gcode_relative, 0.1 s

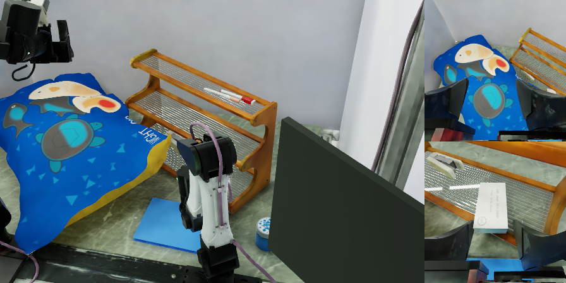R 311 -201 55, 98 -2 -22, -2 -100 1, 72. L 296 199 456, 95 10 -30, 13 -99 5, 87. Camera -710 -437 1030, 77 17 -61, 21 -98 0

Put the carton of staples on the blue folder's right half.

T1 G91 G1 X2.8 Y0.7 Z-0.4 A0.0 B0.2 C0.0 S76.1
T2 G91 G1 X0.0 Y0.0 Z0.0 A0.0 B0.0 C0.0 S87.6
